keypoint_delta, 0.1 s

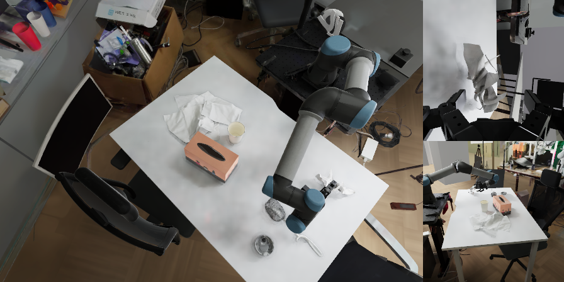R 515 1203 381, 70 34 63, 26 -94 22, 85. Camera 1288, -1 89 46, 100 1 0

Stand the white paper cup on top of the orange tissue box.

R484488487498504499500496500
